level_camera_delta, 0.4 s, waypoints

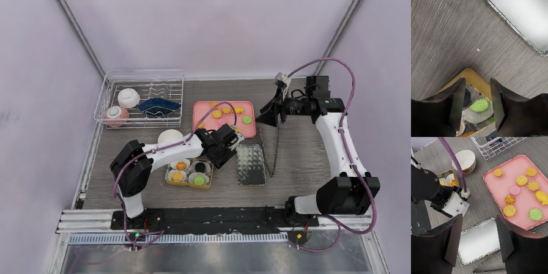R 186 662 477, -88 36 32, 41 22 88, 50. L 34 869 391, 30 92 26, 63 2 -77, 39. Camera 944, -2 86 50, 100 2 0

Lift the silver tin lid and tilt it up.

R500500500500500499499 L566501479501532495499
